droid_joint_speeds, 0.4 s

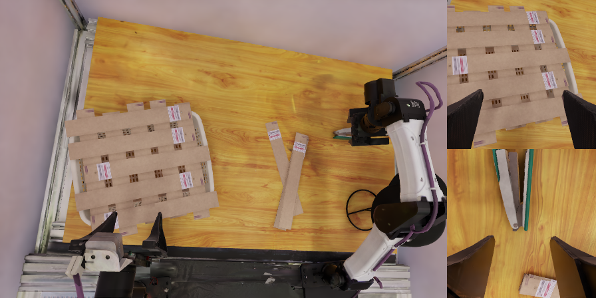R joints -3 136 128 -81 29 88, 462 -383 92, -1 -49 -87, -100 2 0, 62. L joints -6 34 49 -36 0 -13, 238 272 280, 93 -11 -35, -3 -98 22, 85. Camera 302 198 827, 13 -19 -97, -2 -98 19

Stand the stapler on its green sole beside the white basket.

[0.01, 0.14, 0.15, -0.06, 0.00, 0.11, 0.26, 0.00, 0.00, 0.00, 0.00, 0.00, 0.00, 0.00]
